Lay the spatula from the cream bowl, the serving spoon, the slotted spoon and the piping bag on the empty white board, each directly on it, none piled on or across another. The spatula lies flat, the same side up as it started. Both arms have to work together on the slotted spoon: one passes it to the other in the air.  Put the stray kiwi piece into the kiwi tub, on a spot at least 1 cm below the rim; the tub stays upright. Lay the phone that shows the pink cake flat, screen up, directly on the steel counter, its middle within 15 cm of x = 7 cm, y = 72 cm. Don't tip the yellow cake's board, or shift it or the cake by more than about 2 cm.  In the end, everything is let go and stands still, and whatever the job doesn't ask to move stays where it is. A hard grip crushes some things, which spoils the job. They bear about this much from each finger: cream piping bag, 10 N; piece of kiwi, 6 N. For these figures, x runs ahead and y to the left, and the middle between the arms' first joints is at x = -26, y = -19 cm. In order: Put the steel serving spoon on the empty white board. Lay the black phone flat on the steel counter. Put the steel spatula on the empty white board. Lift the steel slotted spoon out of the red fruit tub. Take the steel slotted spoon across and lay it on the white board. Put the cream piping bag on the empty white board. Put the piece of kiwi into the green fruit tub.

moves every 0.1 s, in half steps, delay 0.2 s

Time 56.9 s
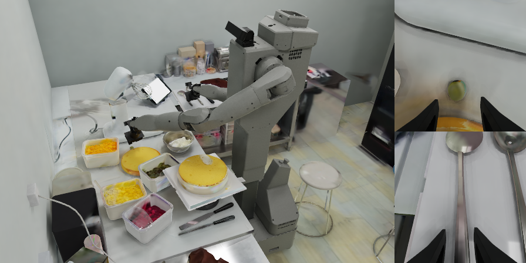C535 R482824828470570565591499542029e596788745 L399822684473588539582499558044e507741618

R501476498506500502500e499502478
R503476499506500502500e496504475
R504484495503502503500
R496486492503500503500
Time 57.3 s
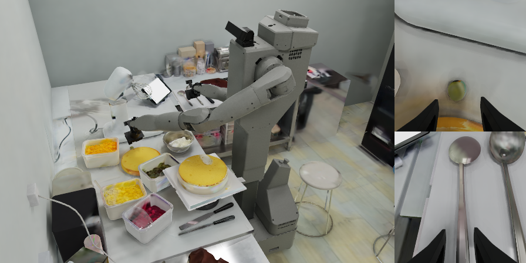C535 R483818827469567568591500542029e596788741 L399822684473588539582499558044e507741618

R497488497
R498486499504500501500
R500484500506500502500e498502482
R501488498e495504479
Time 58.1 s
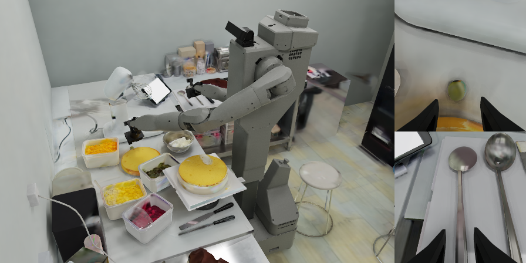C535 R483815826467563570591500542029e596789736 L399822684473588539582499558044e507741618

hold
R495498490500494500500
R493498478498488499500
R489498455498476499500
R490500441499468497500
R492504435500464496500
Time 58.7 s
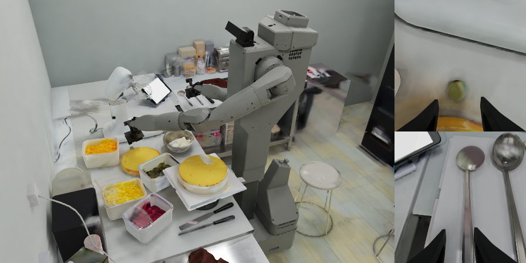C535 R481814822462564567588502548029e598788737 L399822684473588539582499558044e507741618

R492500440500466496500
R490496441501466496500e557460572
R489496438501464496500e554456586
R488498440501462496510
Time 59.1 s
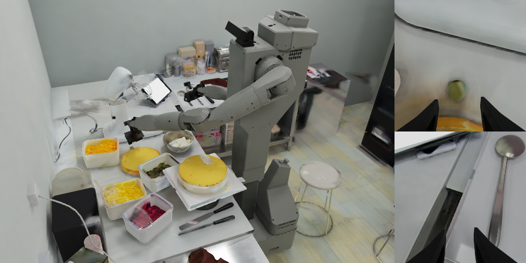C535 R477815808448566555574502568029e607783742 L399822684473588539582499558044e507741618

R490496445501464496510
R488498440501466496512
R485500431500464496508
R486500435501464496511
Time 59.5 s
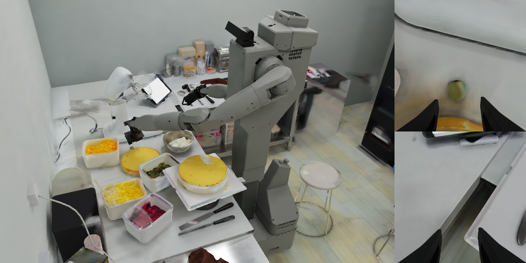C535 R474814794437567539554502584039e615776755 L399822684473588539582499558044e507741618

R486500439501464496508
R486500439502464494511
R485500437504464495508
R484498434503464497511
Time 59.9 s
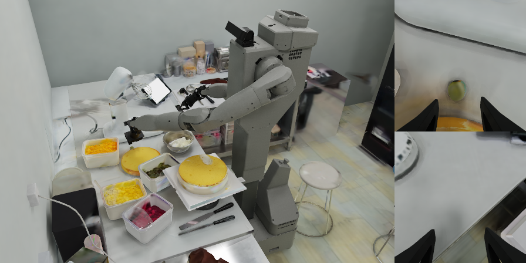C535 R470815779430569521531502595053e616772766 L399822684473588539582499558044e507741618

R484498434501464496508
R485498437501464496510
R483498436503462497507
R484500434503462497511
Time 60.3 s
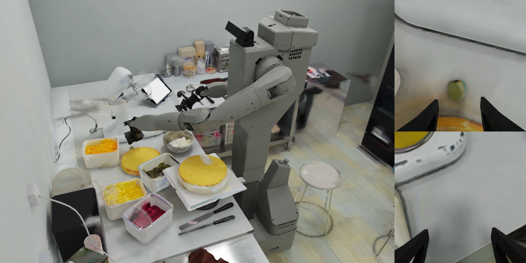C535 R466815765429570503506502600066e612768778 L399822684473588539582499558044e507741618

R484500434503464497508
R482500438503464497506
R482502444503468497500
R483500466504478500500
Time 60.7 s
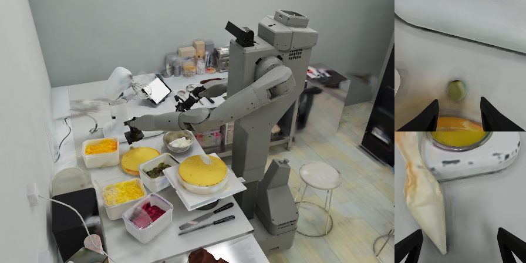C535 R464815750432572484479502598078e604764790 L399822684473588539582499558044e507741618

R484504473504484500500
R488510474503486499500
R491514473501486498500
R487508483502490501500
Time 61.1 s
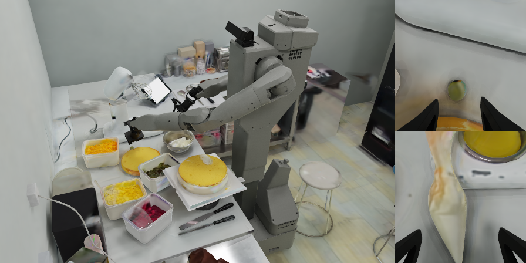C535 R461815742436573475464501593079e595762798 L399822684473588539582499558044e507741618

R488504487502492501500
R493504489500494500500e475490521
R495508492e478490520
R494512498502498501500
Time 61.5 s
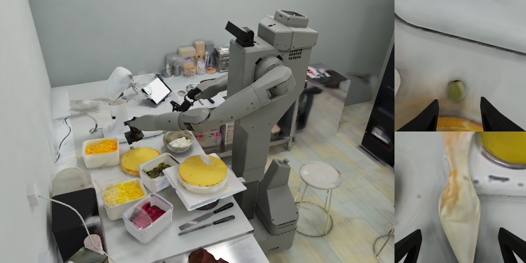C535 R459817738439574471458501591079e590762800 L399822684473588539582499558044e507741618

R494514500503498499500
R493514495
R494508498
R496502500
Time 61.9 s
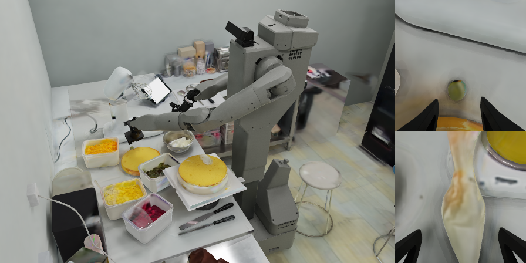C535 R459819736440574470456501590079e587761802 L399822684473588539582499558044e507741618

hold
hold
R494506500 L497508501497498501500
R488512498502498501500 L492516504497494501500
R474522495 L490532509500490500500
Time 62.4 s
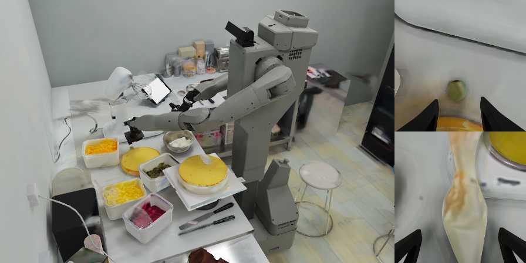C535 R458819736440574470456501590079e585762802 L399822684473588539581499558044e507742618

R462530493 L490542522503490499500
R459530489499498502500 L496538528
R462528488e456512499 L500528528
R471522492e464504504 L503518520
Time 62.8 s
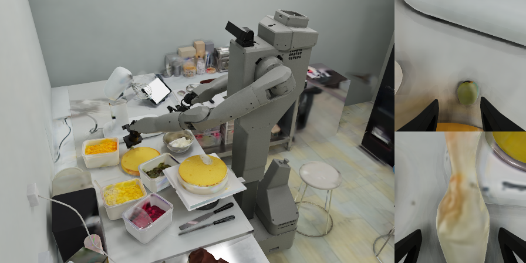C535 R454825735441575470455501589079e581764801 L396829682470588536577500564044e508743625

R480516497 L500516511
R487506500500500500480 L499508504499500502482
R493502502500500500480 L497502501497500501482
R500502500500500500491 L501498509500502500491
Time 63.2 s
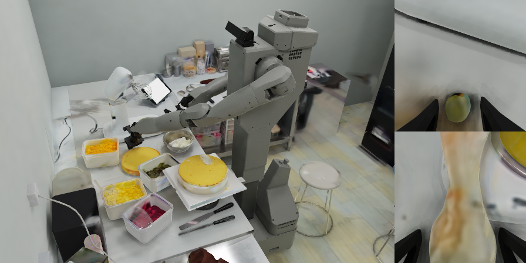C535 R449829733441574469454500589074e575766800 L396832685470588537577499564040e508744633

L500500504
L500498504
L500498506
R502502501500500500493 L500498504500500500494
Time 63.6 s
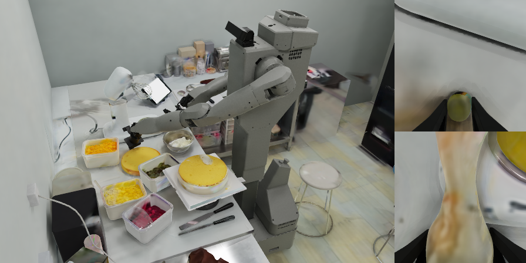C535 R448829733440574469454500589059e574766800 L396833685470588537577499564026e508744633

R502502501500500500493 L500500504500500500494
R502502501500500500495
hold
hold
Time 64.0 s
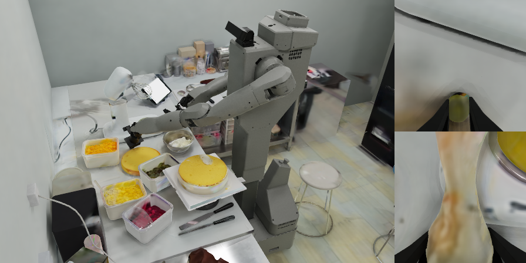C535 R448829733440574469454500589054e574766800 L396832685470588537577499564020e508744634

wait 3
R500492500 L497492501
R500484500 L497486503
R500468500 L495468502
R500448500 L492450504
R498438499 L489440490
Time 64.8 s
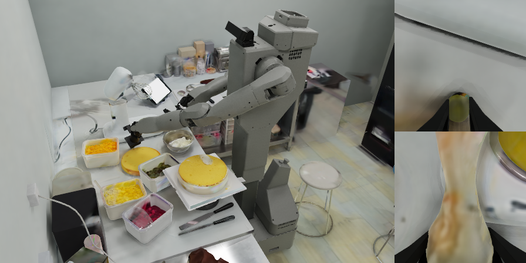C535 R449828733441574469454501589054e574765801 L397831687471588537578499563020e508743633

R499440497e492476527 L489440483
R501458498e488474527 L494458481
R502470501 L497474486
R499486504 L498488493
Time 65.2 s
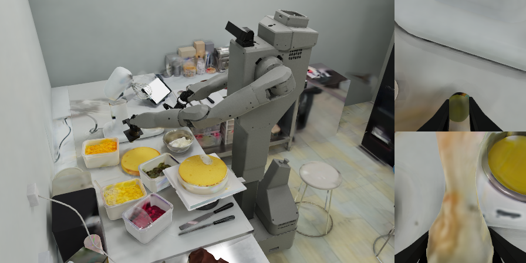C535 R449817732441574468454502589054e574763803 L396821688471588537578500563020e506741625

R503494499 L500498496
L500500496
L500500496
R500500500 L500500500
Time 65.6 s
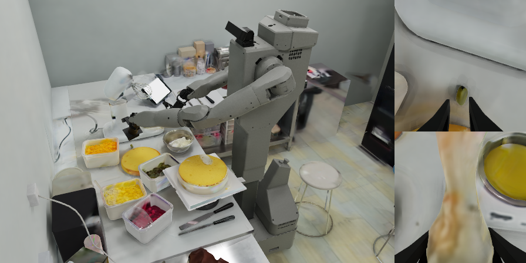C535 R448815733440574469454500589054e573761806 L395818687470588537578500563020e506740622

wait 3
R507500511500504500500
R511500521500508500500
R523502541500516500500
R534504553500522500500e555486501
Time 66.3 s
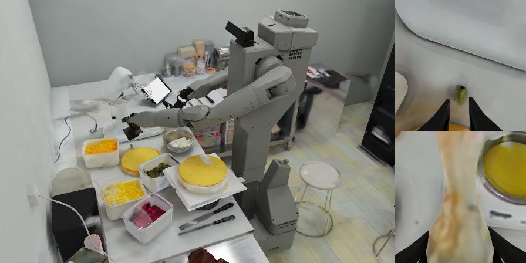C535 R449815735440574470455500589054e574761806 L395818687470588537578500563020e506740622

R542506560501526498500e564484500
R546508560501524496500
R541504562500524500500
R543504558500524500500
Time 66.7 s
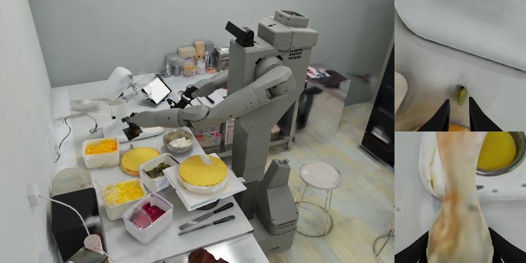C535 R454815746436574480469499595054e584759805 L395818687470588537578500563020e506740622

R544508561501524498500
R542506560499524497500
R539502561500524500500
R539502561500524500500
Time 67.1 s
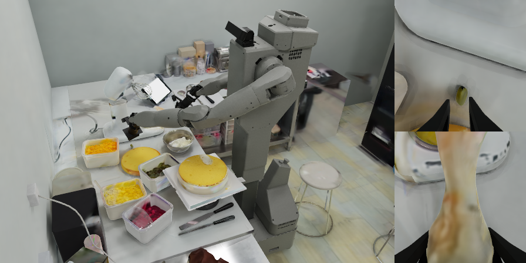C535 R461816758434575492486498599054e597758801 L395818687470588537578500563020e506740622

R543504558500522500500e566508448
R542502560500522500500e564514441
R544502561498524499500
R544504559499524497500
